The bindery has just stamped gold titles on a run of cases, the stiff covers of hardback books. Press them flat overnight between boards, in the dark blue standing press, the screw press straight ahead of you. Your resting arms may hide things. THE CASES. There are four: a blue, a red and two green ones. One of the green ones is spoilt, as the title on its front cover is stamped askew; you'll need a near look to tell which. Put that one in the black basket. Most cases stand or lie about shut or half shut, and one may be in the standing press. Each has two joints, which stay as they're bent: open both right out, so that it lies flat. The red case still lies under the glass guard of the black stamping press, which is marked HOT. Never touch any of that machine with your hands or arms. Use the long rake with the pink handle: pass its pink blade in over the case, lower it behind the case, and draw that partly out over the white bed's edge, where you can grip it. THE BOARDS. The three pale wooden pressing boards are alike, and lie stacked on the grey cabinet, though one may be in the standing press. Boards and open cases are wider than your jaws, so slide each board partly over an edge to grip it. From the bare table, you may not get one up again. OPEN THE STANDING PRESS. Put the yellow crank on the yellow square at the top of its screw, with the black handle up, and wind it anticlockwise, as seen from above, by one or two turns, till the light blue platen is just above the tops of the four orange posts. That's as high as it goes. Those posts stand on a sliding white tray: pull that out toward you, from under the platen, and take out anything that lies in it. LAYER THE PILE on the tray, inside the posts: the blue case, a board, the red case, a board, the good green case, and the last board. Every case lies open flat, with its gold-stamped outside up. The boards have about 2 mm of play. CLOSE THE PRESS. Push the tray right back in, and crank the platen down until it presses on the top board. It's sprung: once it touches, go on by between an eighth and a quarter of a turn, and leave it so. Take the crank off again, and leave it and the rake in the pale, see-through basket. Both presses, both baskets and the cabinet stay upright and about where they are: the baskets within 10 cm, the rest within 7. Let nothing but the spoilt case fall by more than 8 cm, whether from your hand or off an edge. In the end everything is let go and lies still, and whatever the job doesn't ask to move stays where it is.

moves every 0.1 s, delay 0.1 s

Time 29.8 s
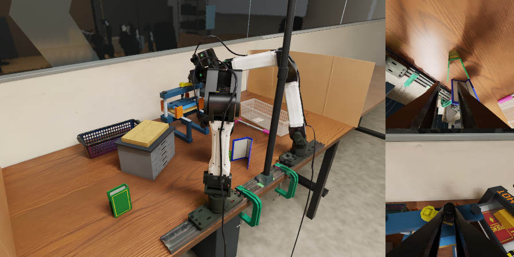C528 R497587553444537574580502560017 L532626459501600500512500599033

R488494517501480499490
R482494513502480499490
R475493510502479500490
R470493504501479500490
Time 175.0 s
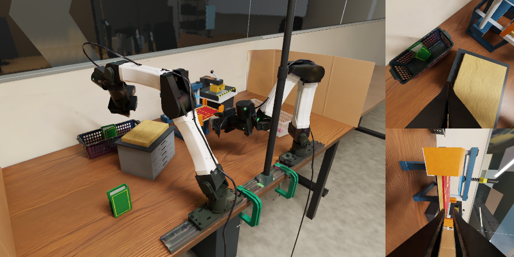C528 R526618506437512577492401509015 L433607478501584555600502496000

L490516508503503497500
L493509506503502499500
L497507505503502501500
L502507504503502501500
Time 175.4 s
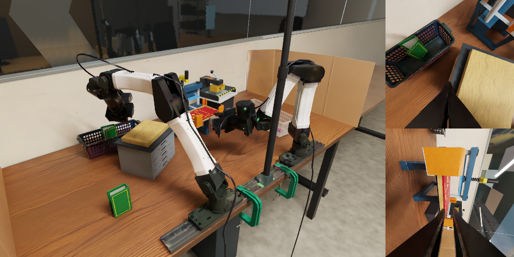C528 R526618506437512577492401509015 L430614479505584554600497495000

L506510502
L510507499
L510501500502502499500
L511497499
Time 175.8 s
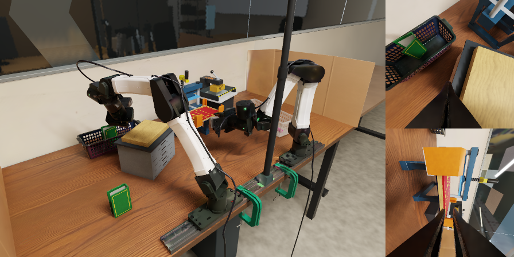C528 R526618506437512577492401509015 L430619479507584554600495495000

L511493500502502501500
L511493499502502501500
L510491500502502501500
L509491500503502502500
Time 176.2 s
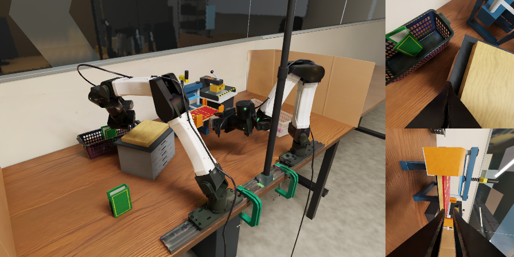C528 R526618506437512577492401509015 L432622478509584553600493495000

L508491501503502502500
L508490501502502501500
L506490501
L506490502502502501500
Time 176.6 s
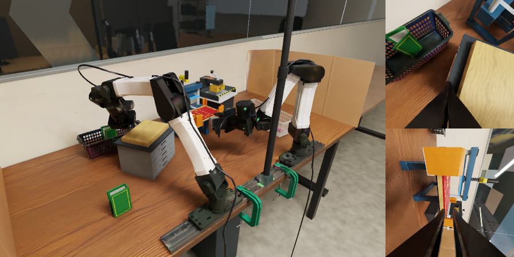C528 R526618506437512577492401509015 L433622478509584553600493495000

L506490502502502502500
L506490502502502502500
L505492501
L503495501
hold
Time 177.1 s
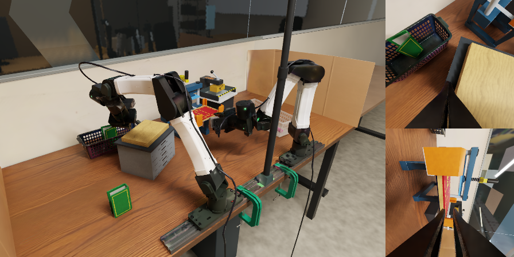C528 R526618506437512577492401509015 L433619477508583555600495494000

L501502500
hold
hold
hold
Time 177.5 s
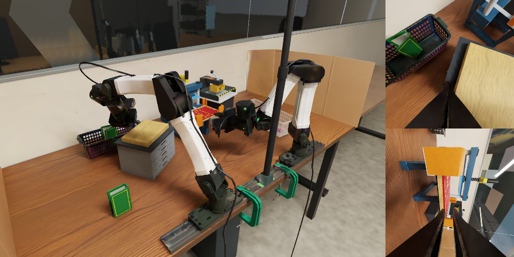C528 R526618506437512577492401509015 L434619477508583555600495493000

hold
L500500502501499501500
L500501503501499502500
L503502502
L505504501
L506506500
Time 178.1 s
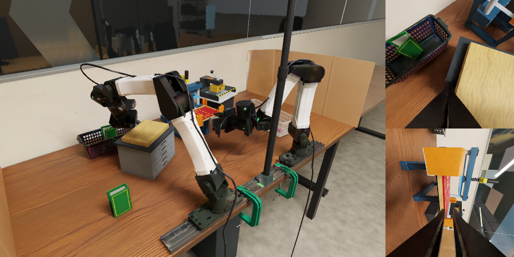C528 R526618506437512577492401509015 L434620478506583556600497493000

L507509499
L511509497
L514510496498499497500
L518511494497499495500
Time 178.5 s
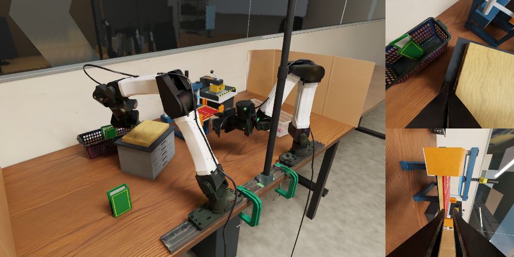C528 R526618506437512577491401509015 L435620477504582558600501493000

L520512493496499494500
L520512493496499494500
L520511493496499494500
L519510493496498494500
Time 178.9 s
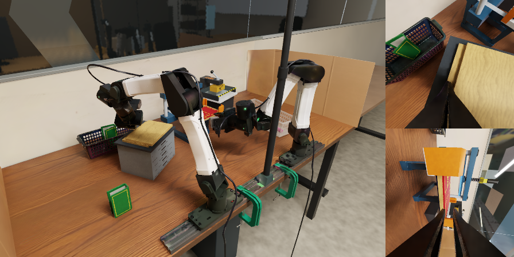C528 R526618506437512577491401509015 L440619476504581558600500492000

L518510493496498494500
L514510495496498495500
L509510497496498495500
L508511497496498494500
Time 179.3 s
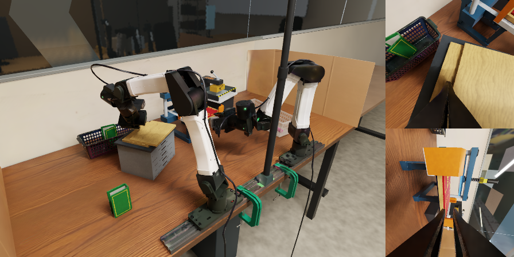C528 R526618506437512577491401509015 L444619474506582558600499492000

L509512496495498493500
L505510496495498494500
L501508497495498494500
L497507499496498496500
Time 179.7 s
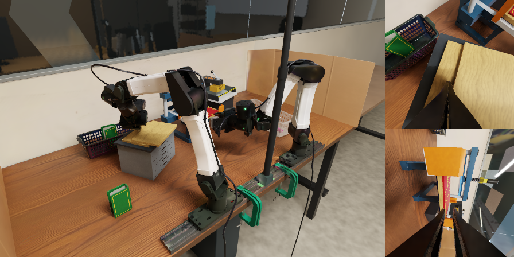C528 R526618506437512577491401509015 L445619473508582556600496492000

L493505502498498498500
L489505504
L487504505499498500500
L485504506
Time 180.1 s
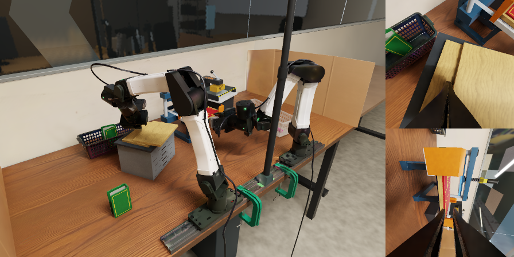C528 R526618506437512577491401509015 L446618473509583556600495492000

L488505505
L490506504
L492507503498498498500
L492507502498498498500
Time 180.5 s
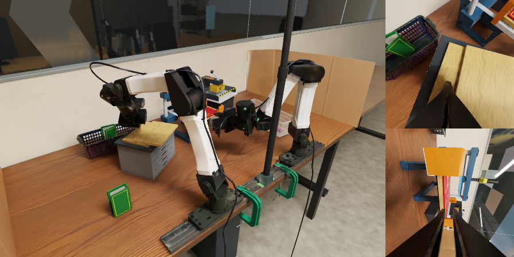C528 R526618506437512577491401509015 L444618474508582556600496492000

L493507502498498498500
L495507501
L497504501
L498501500
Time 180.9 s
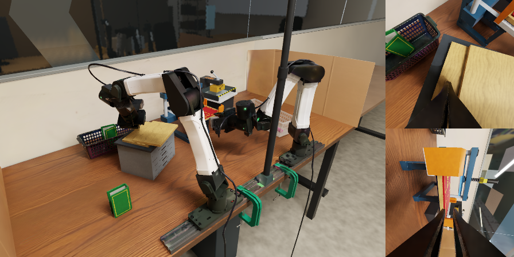C528 R526618506437512577491401509015 L443619475509583556600494493000

hold
hold
hold
hold
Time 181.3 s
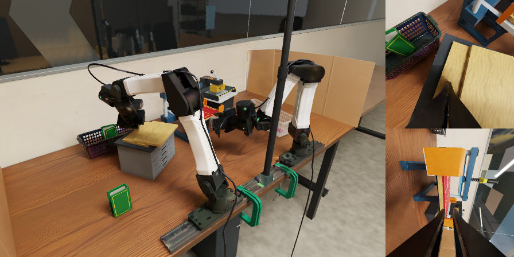C528 R526618506437512577491401509015 L443619475508583555600494494000

R494489492500496499500 L497499499498500500500
R488478483500492497500 L495498498
R483468479500490500500 L493497499497500500500
R476456476499489506500 L494492500498500503500
R474455475499489506500 L494486501499500507500
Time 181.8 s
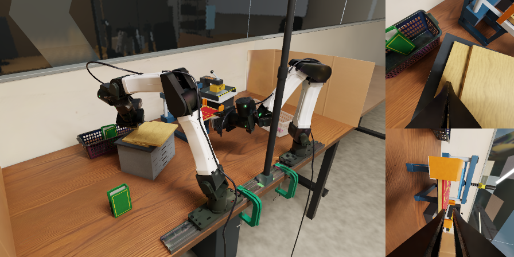C528 R524615502433517573484402508015 L442618475509584553600493494000

R474454473499488506500 L496480501500501509500
R480464480499491506500 L498483500501501507500
R480465478499491508500 L499477500501501508500
R477467473500489508500 L501473500502501510500
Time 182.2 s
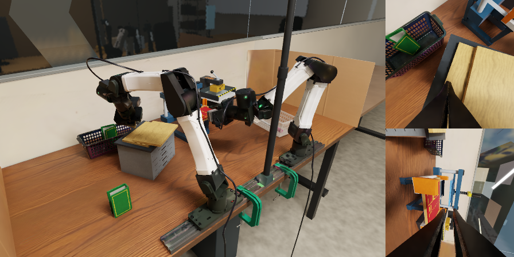C528 R519605496426515566487401507015 L439617474505586551600497495000

R474462468500487510500 L501466500502501512500
R477466473499489509500 L501467500503501511500
R475476469500487507509 L503463501504501511500
R473484463500485506509 L505462501504502511500
